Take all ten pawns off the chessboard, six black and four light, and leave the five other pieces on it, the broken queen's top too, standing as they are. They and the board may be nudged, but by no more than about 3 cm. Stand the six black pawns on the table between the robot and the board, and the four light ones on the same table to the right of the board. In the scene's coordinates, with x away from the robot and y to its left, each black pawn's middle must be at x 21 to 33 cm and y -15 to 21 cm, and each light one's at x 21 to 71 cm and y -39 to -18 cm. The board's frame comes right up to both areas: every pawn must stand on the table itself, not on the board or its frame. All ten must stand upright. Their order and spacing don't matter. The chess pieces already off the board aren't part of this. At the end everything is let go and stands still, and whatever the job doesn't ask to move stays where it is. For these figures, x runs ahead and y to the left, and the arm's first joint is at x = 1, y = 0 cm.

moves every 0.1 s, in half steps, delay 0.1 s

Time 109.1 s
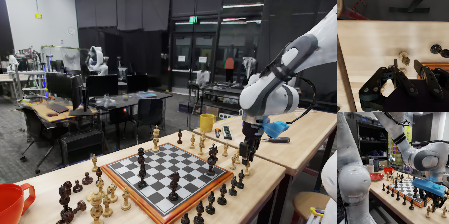C515 R587593415500600500426500432042e610464318

R500350494
R502352493
R502360493
R503404492
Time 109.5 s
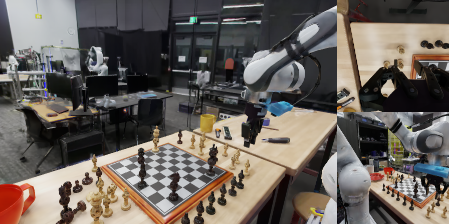C515 R586575415499600500426500432042e615466308

R502446493
R502480493
R503498495
R502500496
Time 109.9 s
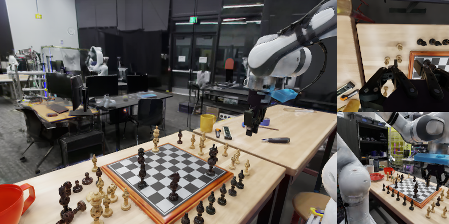C515 R587566415499600501426500433042e618468302

hold
hold
hold
hold
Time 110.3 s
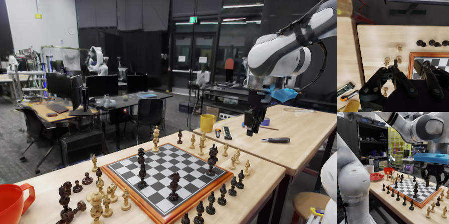C515 R587565414500600501426501432042e617468302

hold
hold
hold
hold
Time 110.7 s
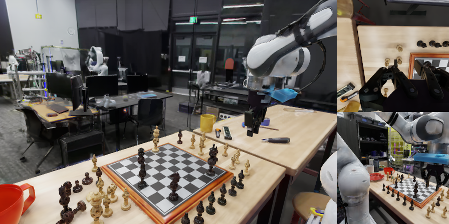C515 R587566414501600500426501433042e617467302

hold
hold
hold
hold
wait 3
